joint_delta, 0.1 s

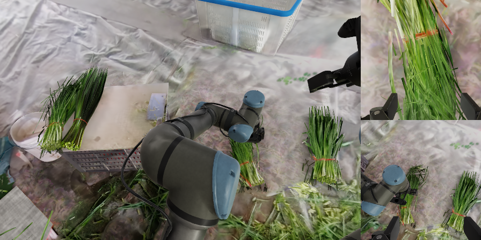R joints -74 -55 -111 -77 82 15, 383 -364 604, 48 -1 -88, -1 -100 1, 88. L joints -126 -143 -73 -52 90 -201, 537 -253 111, 0 1 -100, 25 97 0, 87. Camera 16 8 1046, 60 2 -80, -11 -99 -11

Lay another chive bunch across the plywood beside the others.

L500498501502500500501
